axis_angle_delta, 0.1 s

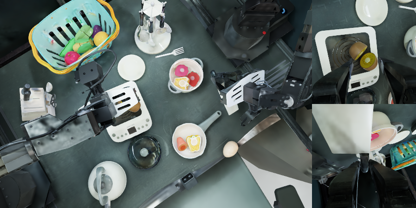R -85 -251 122, 66 18 -73, 5 96 28, 13. L 29 30 128, 27 -32 -91, -27 -93 25, 42. Camera -123 13 716, 13 -10 -99, -58 -81 1

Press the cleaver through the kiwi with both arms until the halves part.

right position: -2.0 -3.1 -4.2; rotation: -0.76 0.54 0.37 17.1; gripper: 0.0
left position: 0.8 -0.7 0.7; rotation: 0.13 0.60 0.79 21.6; gripper: 4.9
